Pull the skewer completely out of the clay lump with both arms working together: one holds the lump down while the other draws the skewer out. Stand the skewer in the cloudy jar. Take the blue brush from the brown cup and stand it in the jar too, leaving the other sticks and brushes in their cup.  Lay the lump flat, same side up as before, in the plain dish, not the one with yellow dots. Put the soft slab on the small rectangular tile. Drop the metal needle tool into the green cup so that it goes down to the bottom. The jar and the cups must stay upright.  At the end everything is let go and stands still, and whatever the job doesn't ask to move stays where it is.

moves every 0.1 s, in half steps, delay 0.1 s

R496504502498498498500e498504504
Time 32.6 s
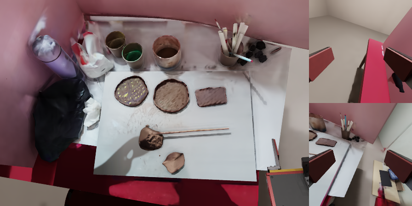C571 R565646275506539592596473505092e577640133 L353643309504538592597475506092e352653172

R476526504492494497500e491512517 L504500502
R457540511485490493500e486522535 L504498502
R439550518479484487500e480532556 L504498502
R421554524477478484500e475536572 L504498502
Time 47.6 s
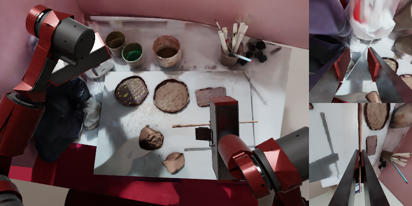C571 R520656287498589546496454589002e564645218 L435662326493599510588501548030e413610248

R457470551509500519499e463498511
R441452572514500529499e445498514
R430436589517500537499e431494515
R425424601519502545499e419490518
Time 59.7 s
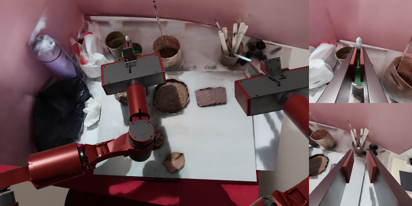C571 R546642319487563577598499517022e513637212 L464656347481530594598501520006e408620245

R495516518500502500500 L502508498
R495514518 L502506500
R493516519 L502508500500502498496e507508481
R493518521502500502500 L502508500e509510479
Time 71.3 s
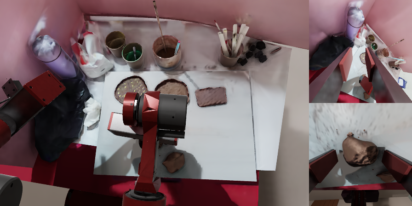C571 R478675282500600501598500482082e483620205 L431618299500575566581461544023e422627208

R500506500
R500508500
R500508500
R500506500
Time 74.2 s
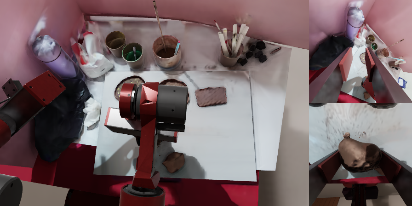C571 R478669284499600501599501485064e486618211 L431618299500575566581461544023e422627208

R549514625504462498490e609514627
R573508621500466496490e619498630
R581502597496478498490e606484609
R560496562496488500490e571484567
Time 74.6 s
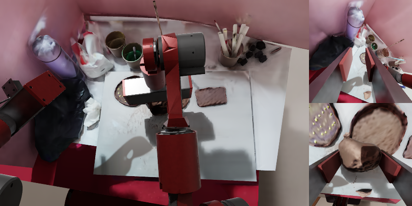C571 R489671308500600502599500511063e505621233 L431618299500575566581461544023e422627208

R526496526e528492528
R504498506
hold
hold
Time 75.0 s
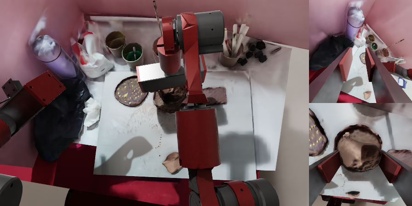C571 R494670314500600501599500515063e513619241 L431618299500575566581461544023e422627208

hold
R498512498
R498524496
R498526494500502500490
R498524496
R498518498
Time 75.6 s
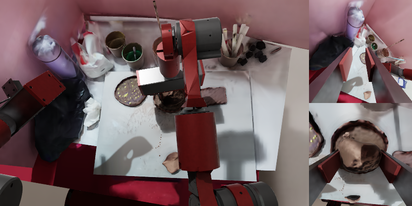C571 R494674314500600501599500515063e513620240 L431618299500575566581461544023e422627208

R500508500500502500514
R500500500500502500509
hold
hold
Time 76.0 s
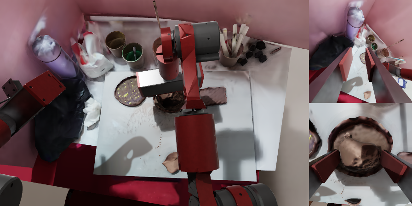C571 R493676313500600501599500514073e513620239 L431618299500575566581461544023e422627208

hold
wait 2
R500488500
R500478500
R500454500500498500504
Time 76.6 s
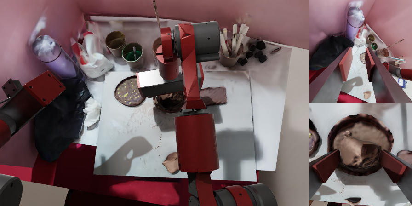C571 R494675313500600500599500514072e513620240 L431618299500575566581461544023e422627208

R500430500
R500456502
R500490500
hold
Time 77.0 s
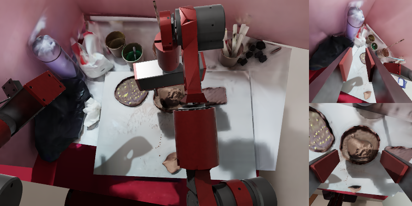C571 R494665314499600501599500514076e512617242 L431618299500575566581461544023e422627208

hold
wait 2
R504498498502498500500e504508496
R511496485504490502500e519524489
R513494463504478504500e537544477
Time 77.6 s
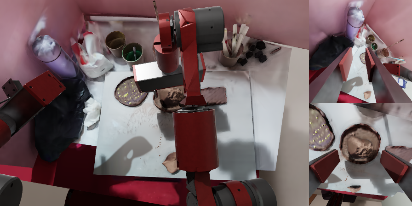C571 R494665312499600502599500516076e513620240 L431618299500575566581461544023e422627208

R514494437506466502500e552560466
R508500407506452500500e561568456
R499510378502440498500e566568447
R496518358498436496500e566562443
